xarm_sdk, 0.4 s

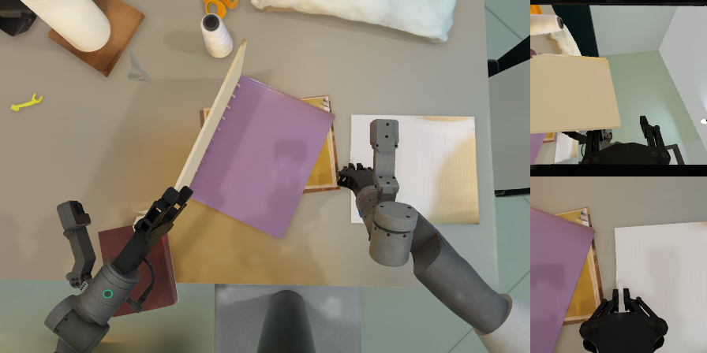R 390 -141 15, 48 6 -88, -2 -100 -8, 9. L 325 159 243, 78 -61 11, -9 7 99, 59. Camera 295 -4 861, 9 5 -99, 0 -100 -5
right.set_servo_cartesian([390.3, -141.1, 15.2, -174.6, -28.3, -3.8])
right.set_gripper_position(100)
left.set_servo_cartesian([325.3, 158.5, 243.5, 83.7, -0.1, 52.0])
left.set_gripper_position(697)

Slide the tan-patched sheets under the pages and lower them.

right.set_servo_cartesian([388.6, -129.7, 39.3, -174.6, -28.2, -3.9])
right.set_gripper_position(0)
left.set_servo_cartesian([325.2, 158.7, 243.3, 83.7, -0.1, 52.0])
left.set_gripper_position(705)
